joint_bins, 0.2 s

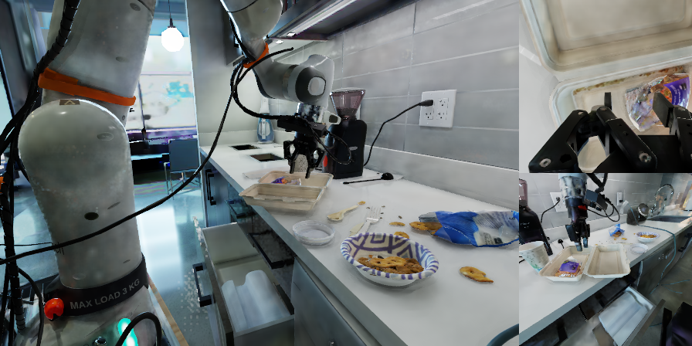R joints -4 19 18 -111 6 128 -14, 579 175 78, -7 17 -98, -38 90 19, 48. Camera -13 -449 290, 55 80 -24, 82 -58 -4

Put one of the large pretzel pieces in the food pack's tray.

124 123 124 122 127 130 129 149
